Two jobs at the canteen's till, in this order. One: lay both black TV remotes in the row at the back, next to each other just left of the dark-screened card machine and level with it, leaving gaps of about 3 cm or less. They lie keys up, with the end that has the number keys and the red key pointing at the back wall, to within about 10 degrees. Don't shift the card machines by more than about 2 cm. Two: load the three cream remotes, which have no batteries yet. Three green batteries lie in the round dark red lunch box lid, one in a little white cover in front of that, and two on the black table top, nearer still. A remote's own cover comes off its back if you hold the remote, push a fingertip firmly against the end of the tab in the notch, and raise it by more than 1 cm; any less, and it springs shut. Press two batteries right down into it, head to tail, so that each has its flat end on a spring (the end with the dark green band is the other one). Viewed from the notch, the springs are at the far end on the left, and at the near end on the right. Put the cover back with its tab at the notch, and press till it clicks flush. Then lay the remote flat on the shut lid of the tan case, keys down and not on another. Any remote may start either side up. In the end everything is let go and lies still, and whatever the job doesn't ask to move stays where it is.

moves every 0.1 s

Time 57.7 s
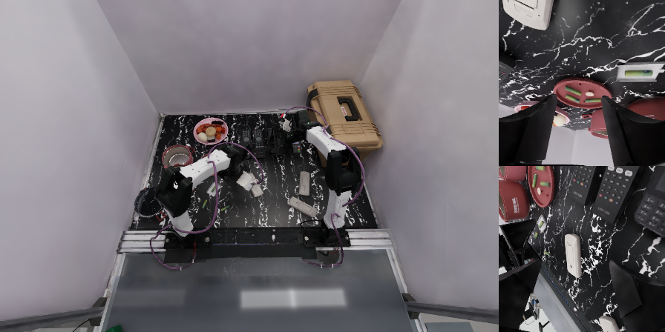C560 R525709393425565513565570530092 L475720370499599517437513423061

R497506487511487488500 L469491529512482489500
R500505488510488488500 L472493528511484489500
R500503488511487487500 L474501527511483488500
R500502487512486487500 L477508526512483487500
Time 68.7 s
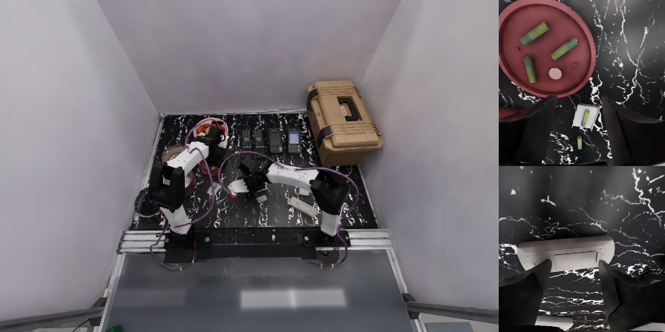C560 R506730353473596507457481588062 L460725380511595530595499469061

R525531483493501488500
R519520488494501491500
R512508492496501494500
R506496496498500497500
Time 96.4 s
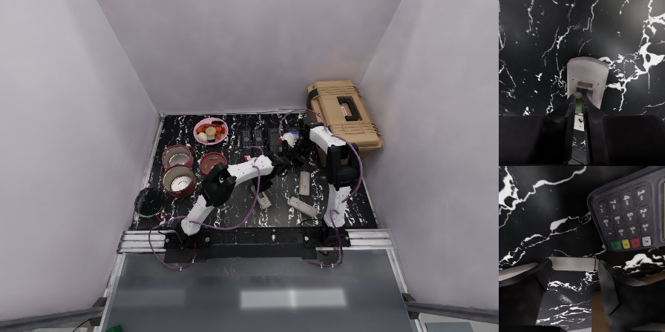C560 R566732395481598509545500589061 L509732350470595512584521550009

hold
hold
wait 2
L500500500500500500514
L500500500500500500506
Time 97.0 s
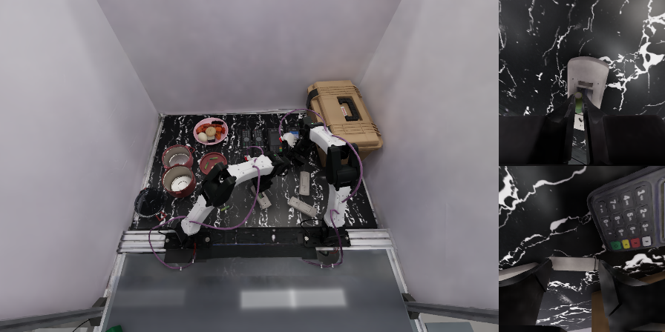C560 R566732395481598509545500589061 L509732350470595511584521550010

L500500500500500500505
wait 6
L502488501503500497500
L504476502505500494500
L503476503505500494500
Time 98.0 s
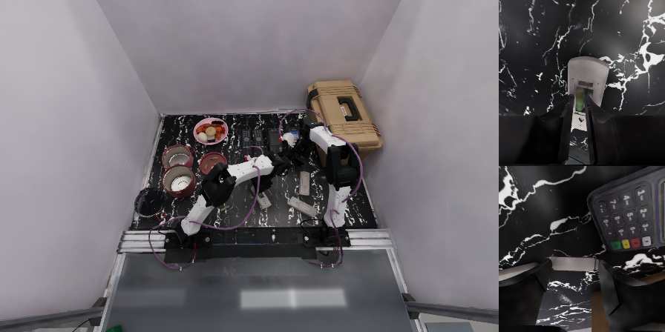C560 R566732395481598509545500589061 L509732350470595512584520550015

L503477503504500494500
L501480504504502490500
L500485504504504487500
L499488505504506483500
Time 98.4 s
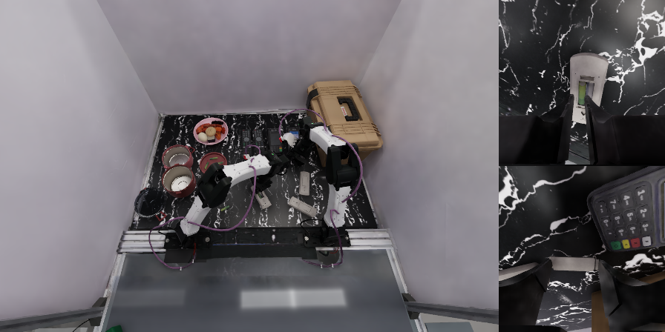C560 R566732395481598509545500589061 L508729349475596514586515548015

L500490507503506480500
L505493509503504482500
L508495508502503486500
L511499505502503490485
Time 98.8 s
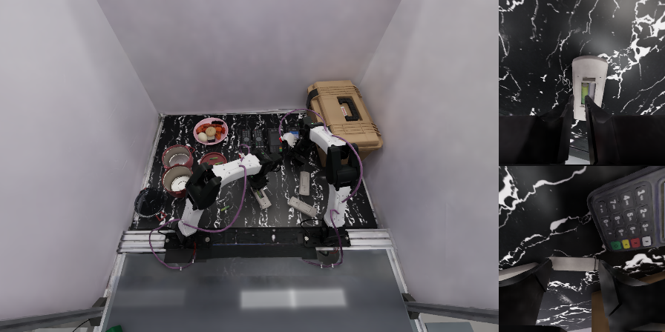C560 R566732395481598509545500589061 L507727351486598517589505546012

L509503502501502493485
L505504501501501494492
L504505501501501495500
L504506501500501495500
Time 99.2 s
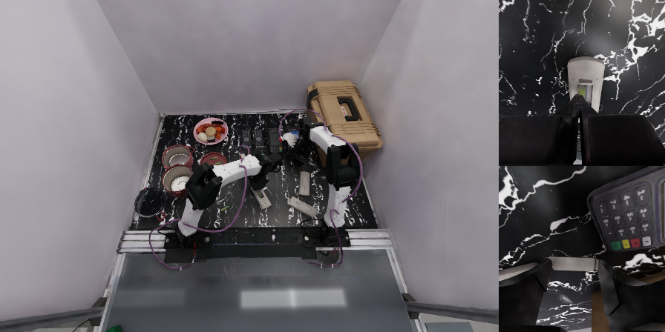C560 R566732395481598509545500589061 L508729351487598517589504545000

L504504501500501495500
L504503501500500495500
L503502501500500496500
L503502501500500496500
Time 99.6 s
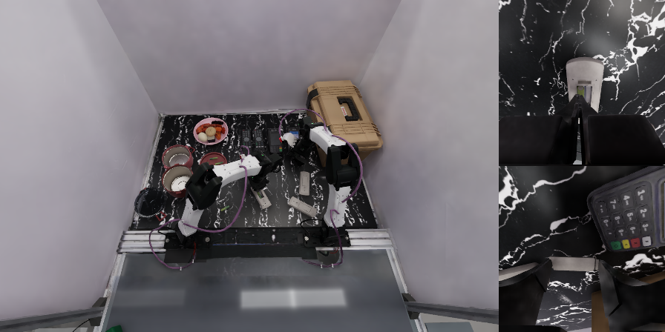C560 R566732395481598509545500589061 L508729351488598517589503545000

L503501500500500496500
L503501500500500496500
L502500500500500496500
L502497502501500497500
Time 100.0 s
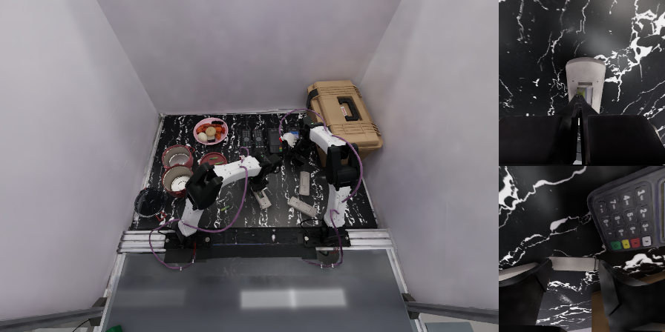C560 R566732395481598509545500589061 L508731350489598516589503545000

L502495502501500497500
L502494502
L501496501
hold
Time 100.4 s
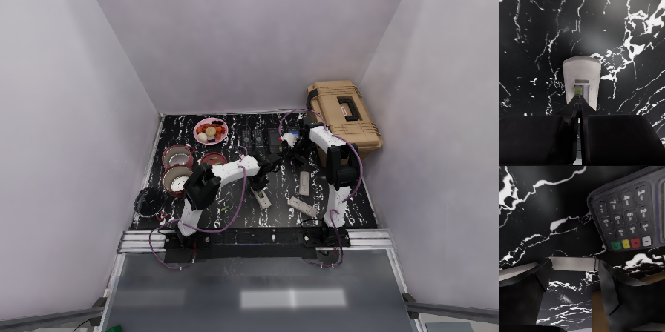C560 R566732395481598509545500589061 L509730351492598517589499545000

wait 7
L499504500
L500507500
L500509500
L501511500
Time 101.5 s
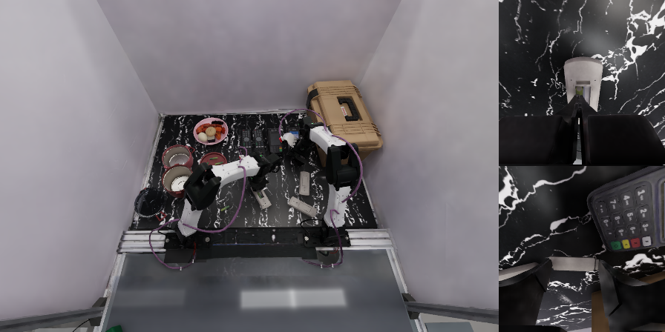C560 R566732395481598509545500589061 L508730351492598517589500545000

L501509500
L501508501
L501506501
L501505501
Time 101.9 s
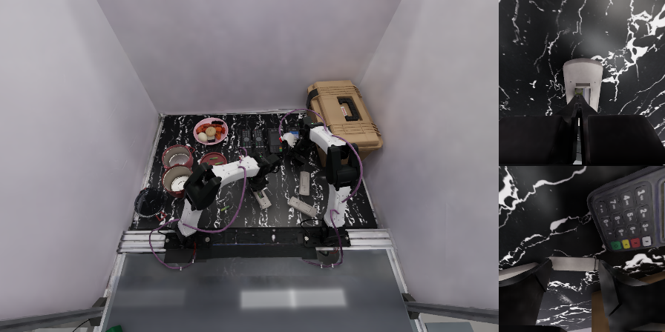C560 R566732395481598509545500589061 L509731351492598517589499545000

L498511499499500502500
L496517497498500504500
L493523496497500506500
L491527494496500507500
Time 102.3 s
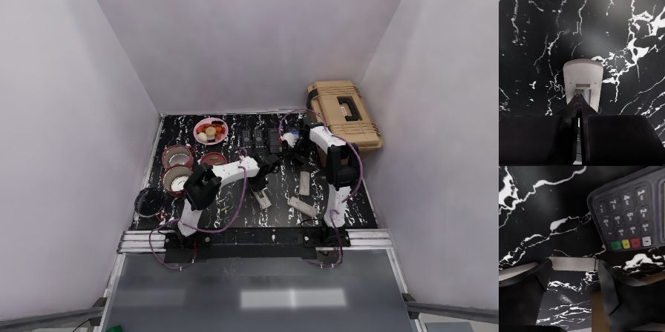C560 R566732395481598509545500589061 L508732351492598517589499545000

L491527495496500507500
L489531493496500508500
L487534492495500509500
L486537492495500510500
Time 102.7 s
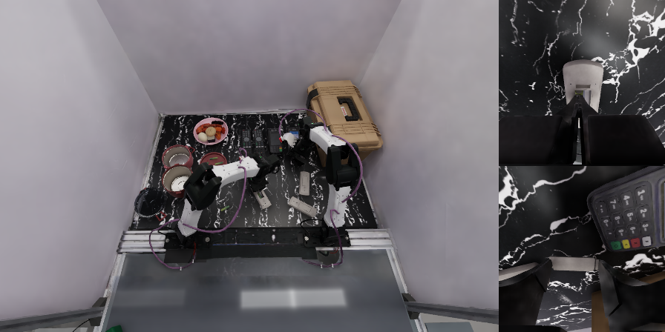C560 R566732395481598509545500589061 L508732351492598517589499545000

L486536491495500510500
L485538491494500511500
L484541490494500512500
L482543489493500512500
L481546489493500513500
L481547489493500513500
L481544489493500513500
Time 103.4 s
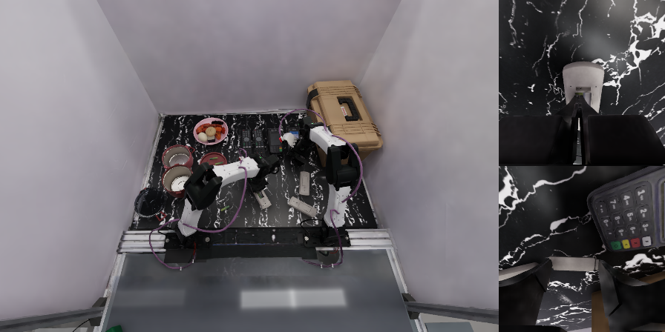C560 R566732395481598509545500589061 L508733351492598517589499545000

L481543488493500513500
L481543488493500513500
L481543488493500513500
L481543488493500513500
L481543488493500513500
L481543488493500513500
L481543488493500513500
L486526491495500510500
L490510494496500507500
L495494497498500503500
L500479500500500500500
L500468500
L502458501
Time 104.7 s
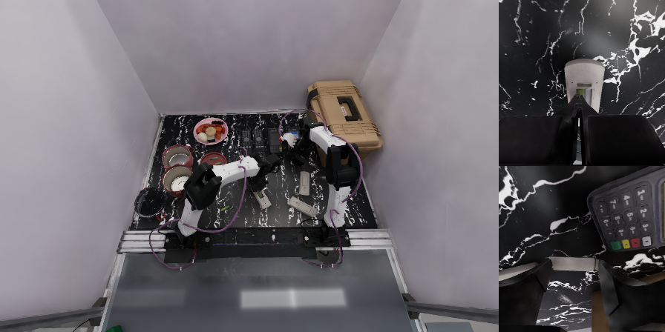C560 R566732395481598509545500589061 L508730351491598517589500545000

L501464501
L498475499
L491478494499508500528
L488474493499516498528
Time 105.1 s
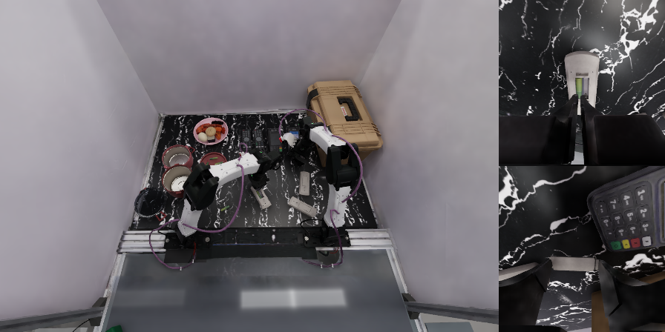C560 R566732395481598509545500589061 L508724351492598517591500542015

L483472490500523496524
L477474487500526496500
L475483484500529497500
L477490485501530496500
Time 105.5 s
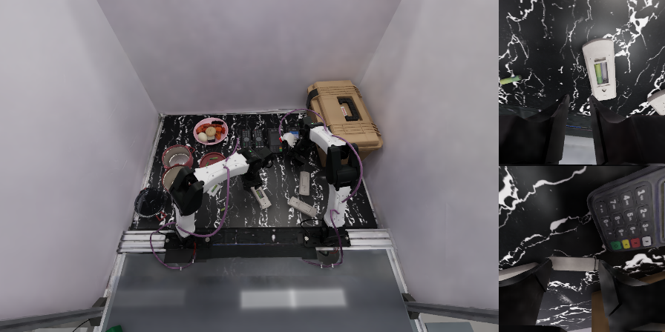C560 R566732395481598509545500589061 L500717347498599517598498521028

L479495486502530496500
L480496488503530495500
L482496490504530494500
L483497490505531493500
